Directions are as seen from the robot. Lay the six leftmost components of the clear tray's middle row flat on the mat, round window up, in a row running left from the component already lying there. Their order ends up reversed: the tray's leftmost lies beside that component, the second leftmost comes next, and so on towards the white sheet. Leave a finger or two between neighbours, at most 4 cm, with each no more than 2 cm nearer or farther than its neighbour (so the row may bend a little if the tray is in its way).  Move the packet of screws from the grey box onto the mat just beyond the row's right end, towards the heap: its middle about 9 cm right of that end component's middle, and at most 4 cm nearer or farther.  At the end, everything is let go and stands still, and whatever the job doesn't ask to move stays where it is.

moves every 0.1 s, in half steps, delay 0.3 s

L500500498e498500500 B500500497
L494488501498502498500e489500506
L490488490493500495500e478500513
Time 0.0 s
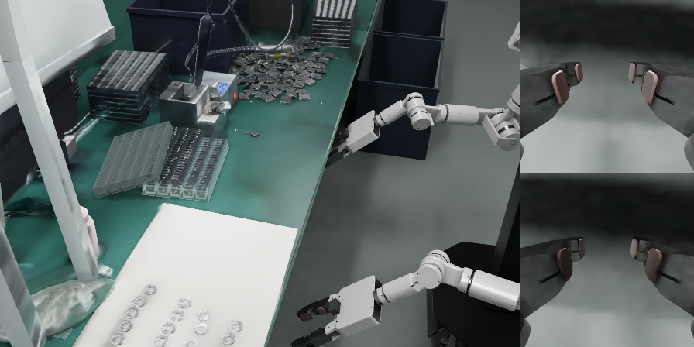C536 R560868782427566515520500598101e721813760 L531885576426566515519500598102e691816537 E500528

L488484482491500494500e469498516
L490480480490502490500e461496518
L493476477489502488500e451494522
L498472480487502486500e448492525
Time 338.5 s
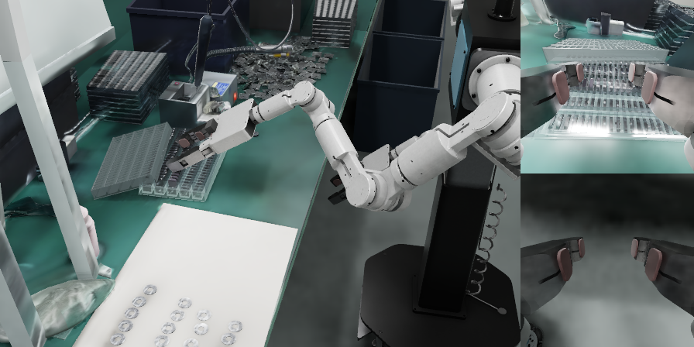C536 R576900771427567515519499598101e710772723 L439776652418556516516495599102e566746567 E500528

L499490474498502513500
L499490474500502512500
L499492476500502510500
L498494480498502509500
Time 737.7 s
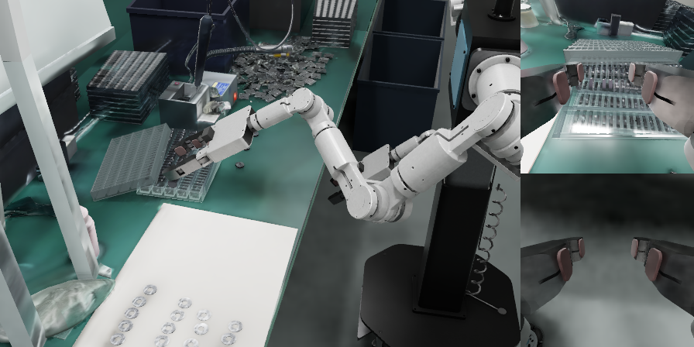C536 R576900771427567515519499598101e710772723 L438776640418555515515495599101e566749559 E500528

hold
L498500498
L496502499
hold
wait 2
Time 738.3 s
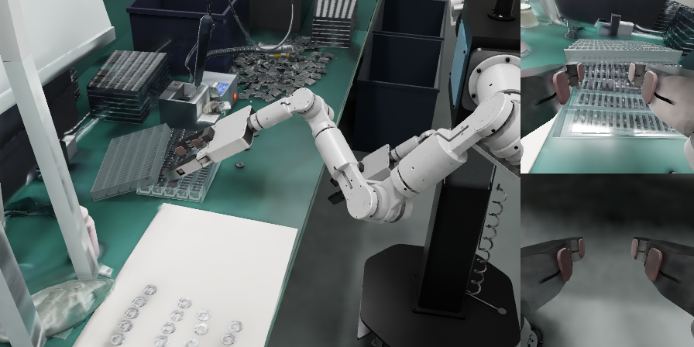C536 R576900771427567515519499598101e710772723 L438776640418555515515495599101e566749559 E500528

L502498500
L504496499
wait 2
L498502500
L496504501
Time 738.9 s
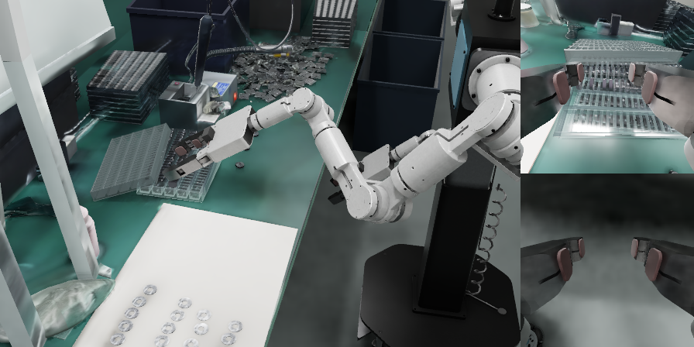C536 R576900771427567515519499598101e710772723 L438775640418556515515495599101e566749559 E500528

L496502501
hold
hold
L502498500
L504498499
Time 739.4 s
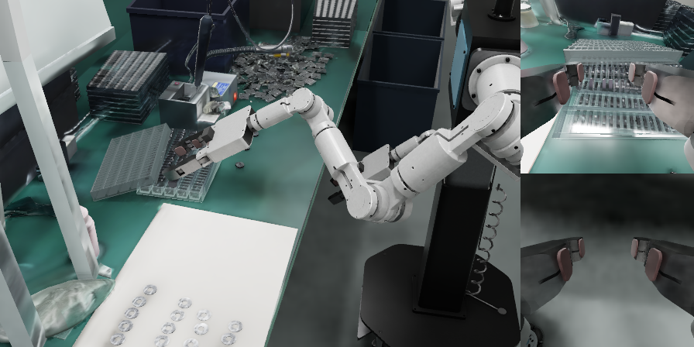C536 R576900771427567515519499598101e710772723 L438776640418555515515495599101e566749559 E500528

hold
hold
L498500500
L496502501
hold
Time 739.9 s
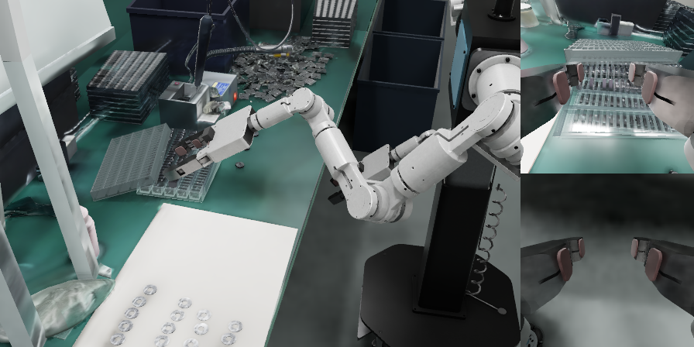C536 R576900771427567515519499598101e710772723 L438776640418556515515495599101e566749559 E500528

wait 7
L500498500
L498494500
L494490501
L492486502
L492484502
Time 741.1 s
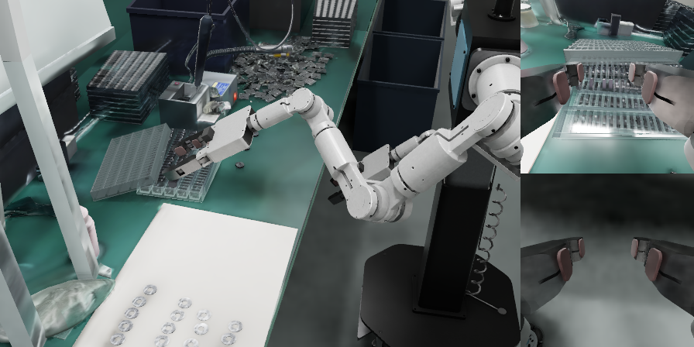C536 R576900771427567515519499598101e710772723 L438776640418556515515495599101e566749559 E500528

L494484501
L496484501
L500488502
L504494499
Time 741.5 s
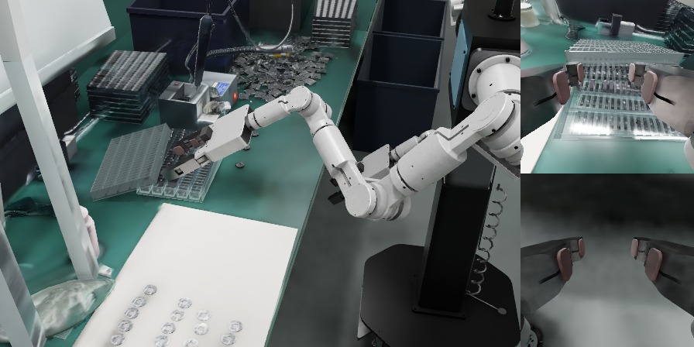C536 R576900771427567515519499598101e710772723 L437774640419556514514495599102e565747559 E500528

L506496499
L504498499
L504498501
L506498501
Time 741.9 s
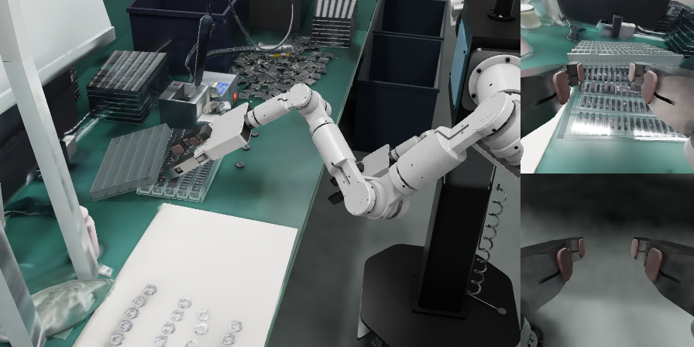C536 R576900771427567515519499598101e710772723 L437773639419556514514495599102e564747560 E500528

L506498499
hold
L502498500
L504498501
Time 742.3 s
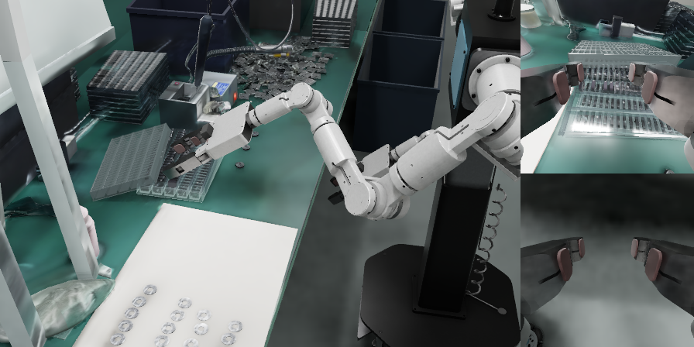C536 R576900771427567515519499598101e710772723 L438773640419557514514495599102e565747560 E500528

L504500501
L504500499
L504500499
L504498499
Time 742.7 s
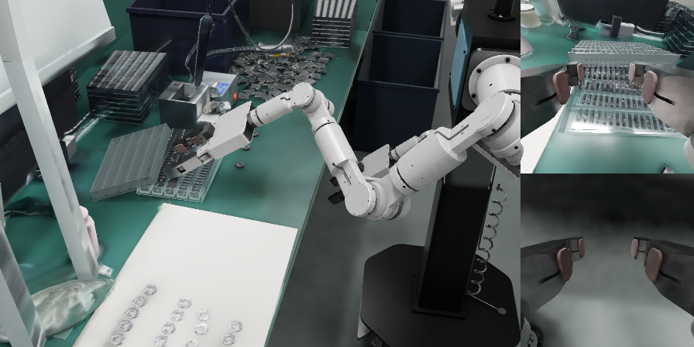C536 R576900771427567515519499598101e710772723 L439773640419557514514495599102e565747560 E500528

hold
hold
hold
hold
